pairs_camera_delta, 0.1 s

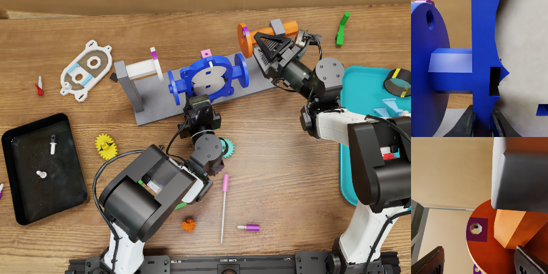R 122 -218 803, -74 -65 17, 1 24 97, 56. L -36 -99 837, -28 -90 33, 96 -27 9, 13. Camera 908, -2 -33 -94

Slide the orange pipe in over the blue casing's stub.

R: position x=+5 y=+4 z=+31 rotation rx=-4.7 ry=+1.3 rz=+2.3 grip=+1 | L: position x=-7 y=-42 z=+9 rotation rx=+1.1 ry=+1.3 rz=+1.0 grip=-13
